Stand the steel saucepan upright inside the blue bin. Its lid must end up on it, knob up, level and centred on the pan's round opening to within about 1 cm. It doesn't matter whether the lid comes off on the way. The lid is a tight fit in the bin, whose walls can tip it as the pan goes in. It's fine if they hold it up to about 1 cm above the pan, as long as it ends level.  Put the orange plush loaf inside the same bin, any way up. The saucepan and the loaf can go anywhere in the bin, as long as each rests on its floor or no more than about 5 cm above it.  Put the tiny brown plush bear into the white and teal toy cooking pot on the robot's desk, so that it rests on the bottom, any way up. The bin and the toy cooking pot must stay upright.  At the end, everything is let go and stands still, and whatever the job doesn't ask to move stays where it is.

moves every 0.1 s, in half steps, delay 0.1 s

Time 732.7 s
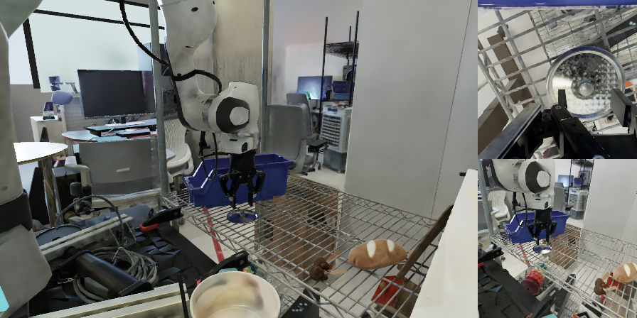C515 R501590449499600500594501534050e452437390

R511540509
R513522511
R513510511500500498460
R513504511500500498460
R511502509500500500460
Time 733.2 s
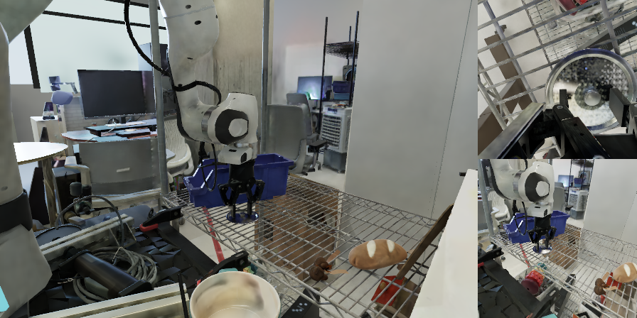C515 R501595449500600500594500534037e454441392

R511504509498500500463
R509486507498498500473
R506468503498498500483
R500422496498498500484
R495380490496500502484
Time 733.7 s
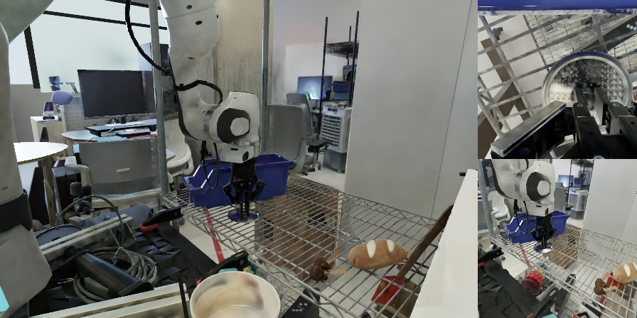C515 R503593451501600502594499534016e452439390

R491334485
R486304479
R480302474
R475314470
R483352484
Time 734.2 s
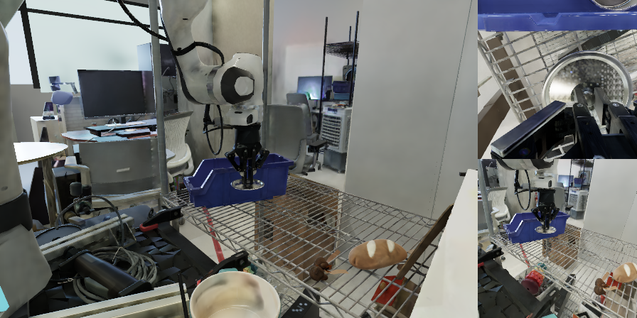C515 R505563453501600502594499535016e446427382

R496386504
R498438546
R499474584
R497502624
R496520654496504502490
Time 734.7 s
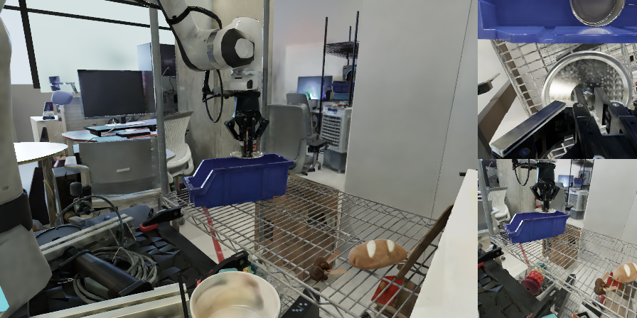C515 R504548463501600502593498537016e441424380

R500528655496504502490
R503530645494506501490
R508524609494506501490
R511516581494506501490
R512508547494506501490
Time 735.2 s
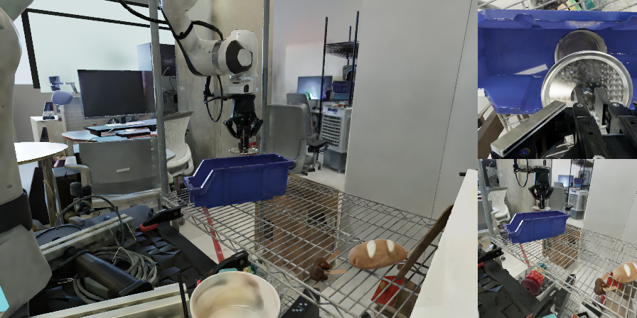C515 R503552487500600502593499538016e444434392

R510502523496508500490
R507498509496508500490
R502496500496508500490
R500496498496506500490
R500496496494506499490
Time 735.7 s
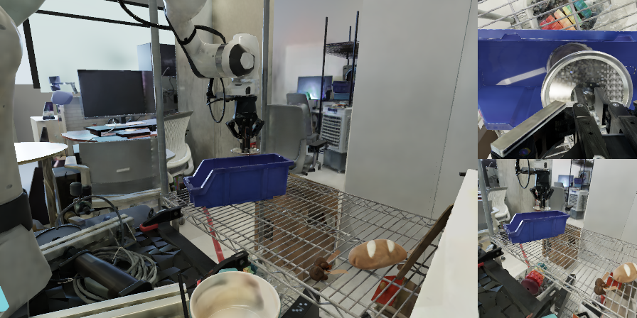C515 R504553490500600502593499537016e445439396

R500496496496504500490
hold
hold
hold
hold
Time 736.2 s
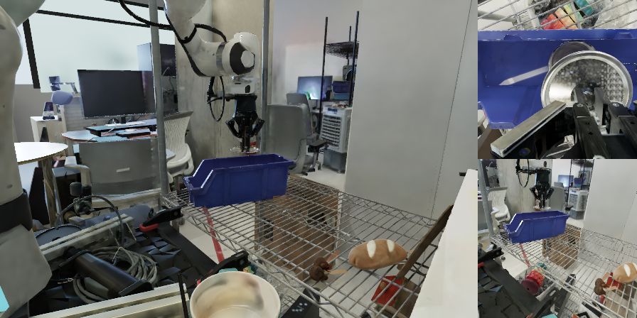C515 R504552490500600501594500535016e445439396

hold
hold
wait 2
R500518502
R500534502
R502566504
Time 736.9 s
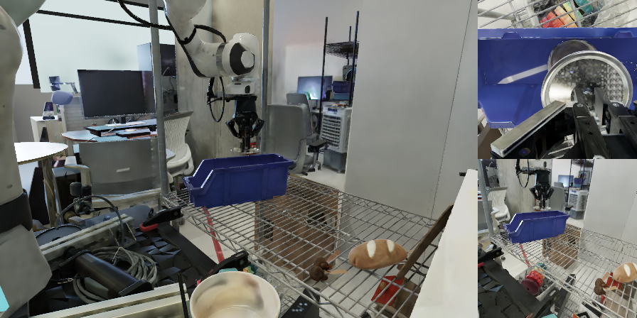C515 R504554489500600500594500535016e446440397

R503590506500502500490
R507610511
R509620513
R509608515
R511590515
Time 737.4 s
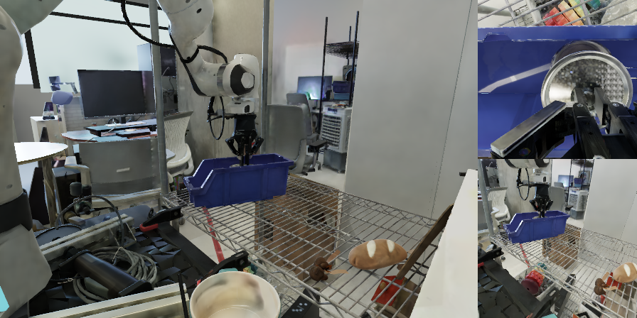C515 R503572489499600498594502534016e448447401

R511564515
R509542513
R509532511504500496490
R507528509504500496490
R507532507
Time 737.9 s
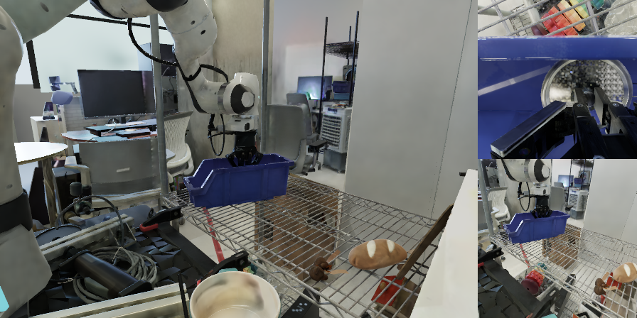C515 R503582489499600498594502534016e450454404

R507538507
R508546505
R508558505
R508556505
R506556505
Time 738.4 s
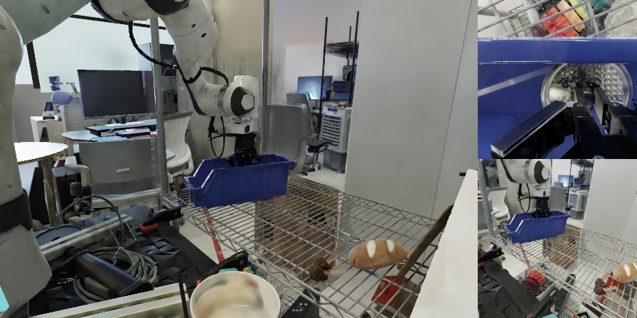C515 R504583490499600498594502535016e450455404

R506532503504500496514
R504510502504500496514
R504492500504500496514
R504470500504500496506
R502424498
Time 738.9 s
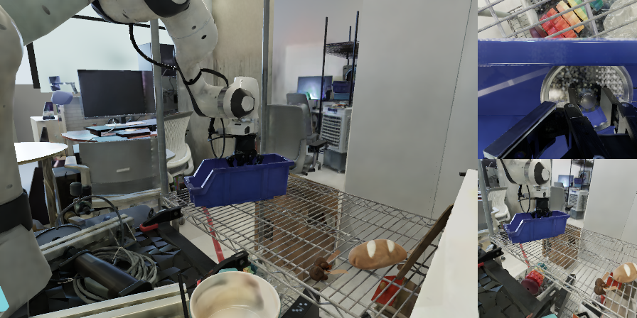C515 R504584490499600498594501535030e450454404

R502380496
R499356488
R492350479
R489380471
R487412469
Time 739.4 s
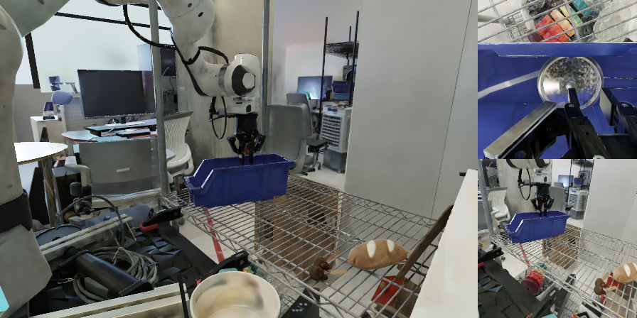C515 R505562493501600501594499535029e448447401

R487454469
R489482471
R488496473
R490500475
R492496481
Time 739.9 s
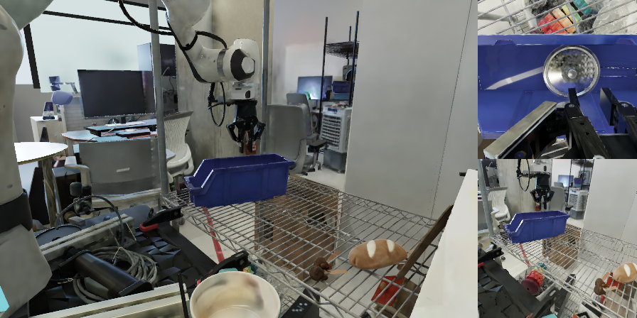C515 R505557491501600499594500535029e446442398

R493494489
R496494496
R498496502
R499500506
R501504506
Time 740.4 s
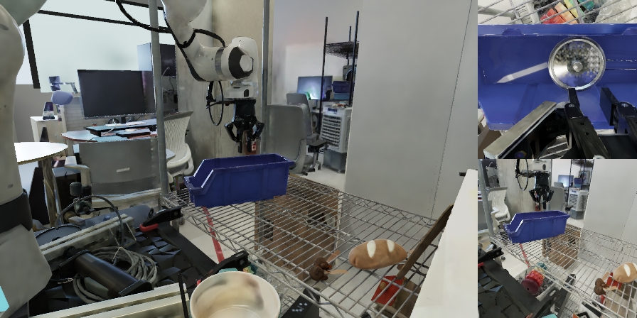C515 R504555489501600499594500534029e445439397

R501504506
R502504504
R502502504
R502502504
R502502504
R502502504
R504502504
R504502502
R504502502
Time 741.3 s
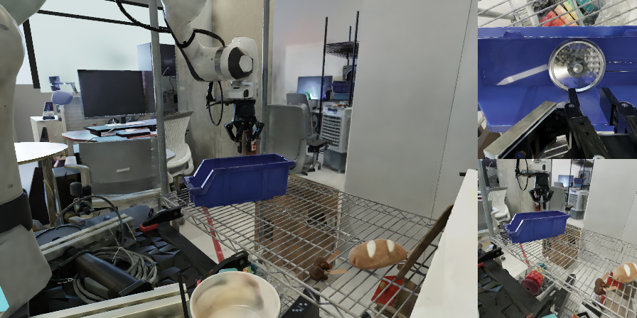C515 R503556489501600500594499534029e445439397

R504502502
R502502504
R502502504
R502502504
R502502504
R502502504
hold
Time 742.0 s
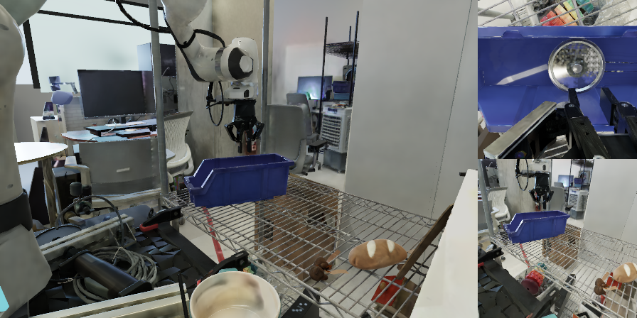C515 R504556489501600500594499535029e445440397

hold
hold
hold
hold
hold
R510502481500492500540
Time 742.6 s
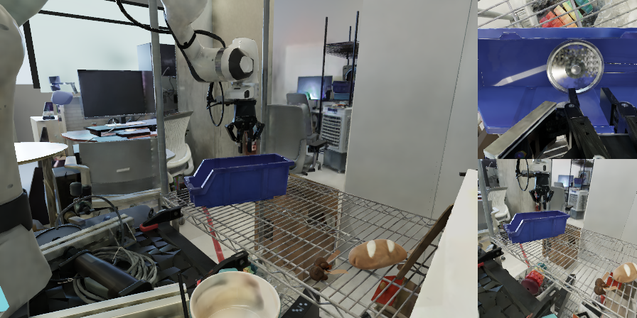C515 R504556490501600500594499535029e445440397

R519504464500484500540
R541508423500468496540
R560512385501456494540
R574512348501444490532
R578508324499434488522
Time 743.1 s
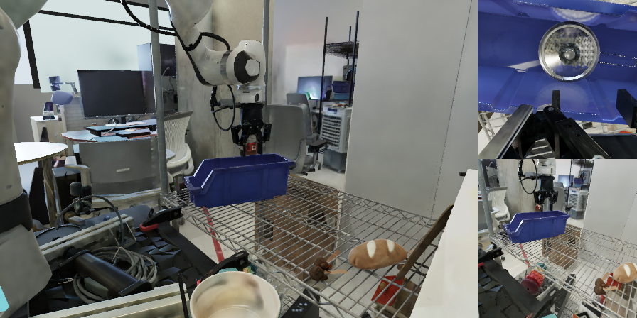C515 R513560480502600501585497552071e448438393

R575502314499430488513
R567500313497426488500
R560500317497426486500
R556500322497424486500
R553502326495424486500
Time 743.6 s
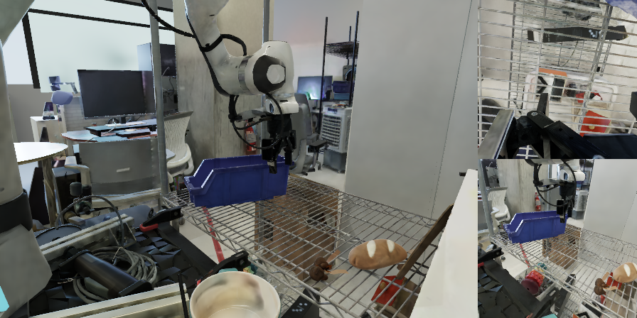C515 R534563448509599503555492583083e455432380

R553502330495424486500
R555502332493424485500
R557502334493424485500
R556502338491424485500
R558502340491424485500
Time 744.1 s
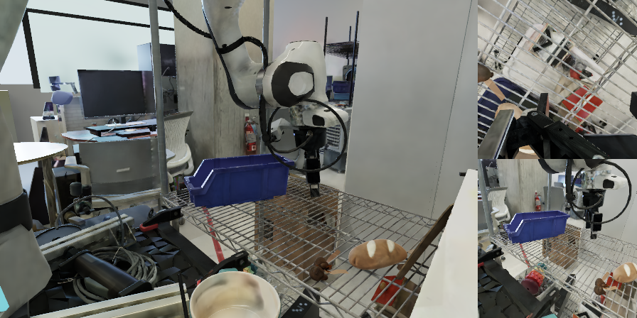C515 R550567415516599505512493599083e461430366

R557504350489424485500
R556504360489426485500
R545520396493440487500
R534536431495454492500
R519548472497470494500
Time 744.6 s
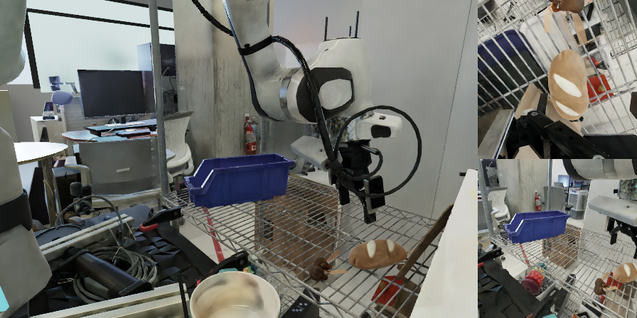C515 R563569387521597507473499596083e468431354

R512550503498482496500
R506534519500488496500
R504518518500492498500
R503504514500494498500
R503496512500494498500
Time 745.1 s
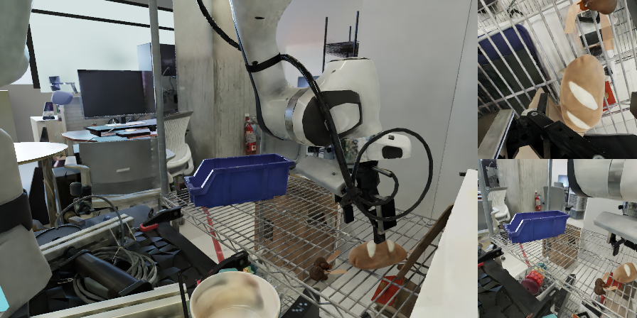C515 R564576386521597508468500595083e472435352

R499494510500494498500
R497494510
R495496508
R498496502
hold
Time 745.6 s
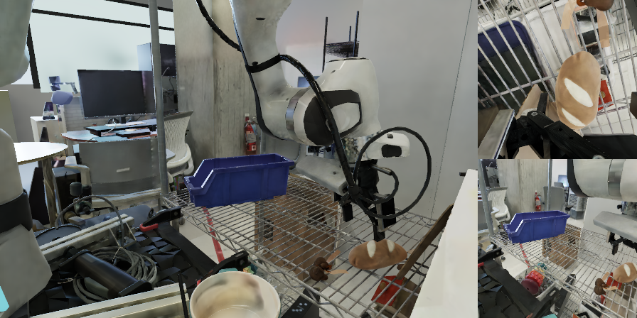C515 R564576388522597508465500594083e472435351

R498498496
hold
hold
R496498502
R496500502
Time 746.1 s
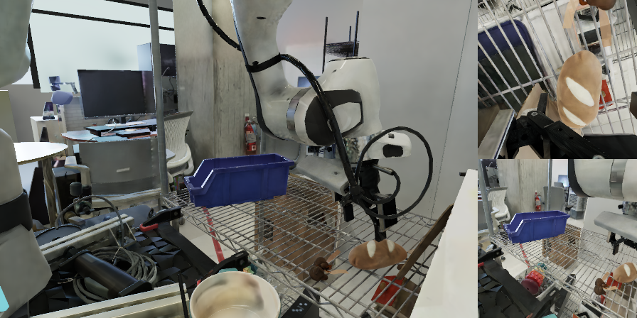C515 R564576388522597508465500594083e473435351

R496500502
hold
hold
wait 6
R502512500500508500500
R504528500500514498500
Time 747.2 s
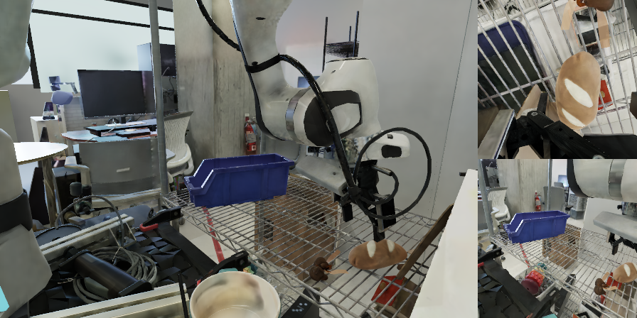C515 R564576388522597509466499594083e473436351

R510550501498514498500
R516570501498510498500
R522584502
R532590503
R538580501
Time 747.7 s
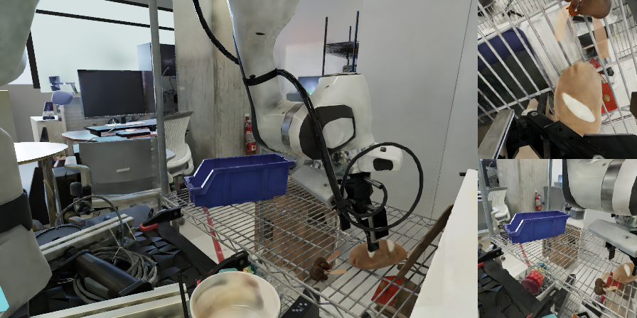C515 R563584389522597507472499596083e475440354

R538570501
R534548503
R530530503
R526518500498500498460
R522512498498500498460
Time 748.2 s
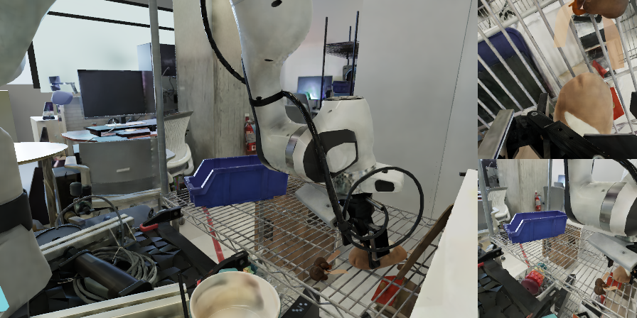C515 R565592389523597508472499596081e479446356

R520512498498500500460
R518512498498500500460
R514512497498500500460
R508514497498500502460
R498496496498500502460
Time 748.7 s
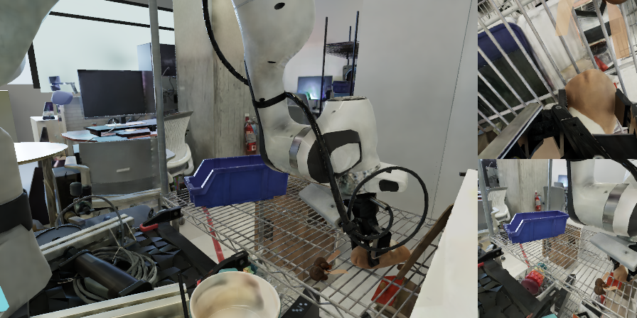C515 R568592389524597508472499596049e480447356

R492476495498500502460
R476434500
R464396503
R429380530
R393376555497498506490
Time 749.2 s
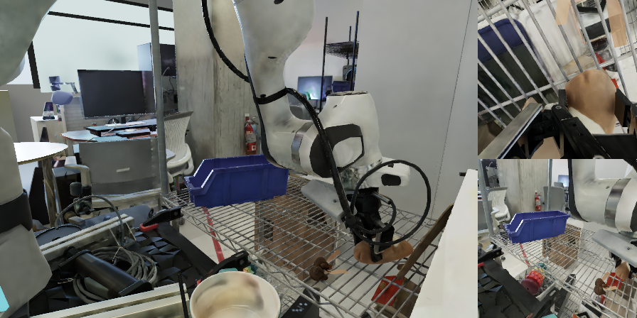C515 R569585391525597507472500596049e477443358

R356396582497498506490
R337416596497498506490
R331430598497498506490
R333436594
R340436588
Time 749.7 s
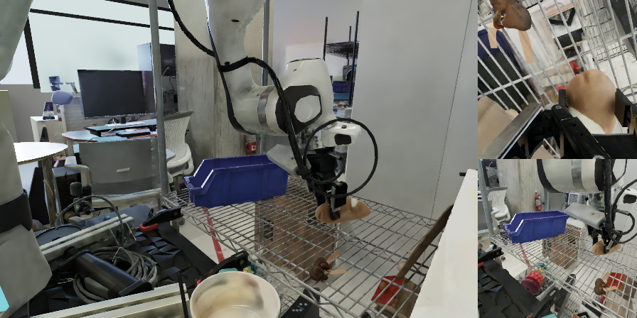C515 R547573413523597508470499595049e463431365

R344436585
R346436583498500504490
R348436583
R350436583
R354438582496500502490
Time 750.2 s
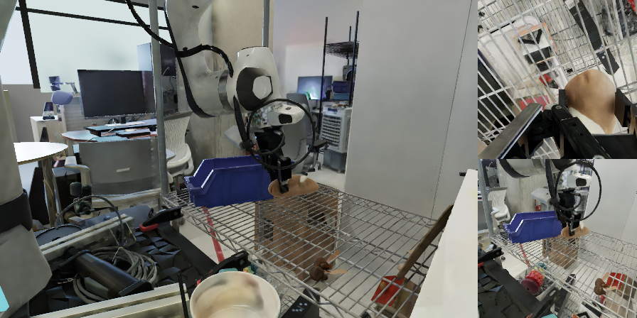C515 R521565435522597508469499595049e449423373

R356440582
R358440582496498502490
R360442582
R362442584
R364444588
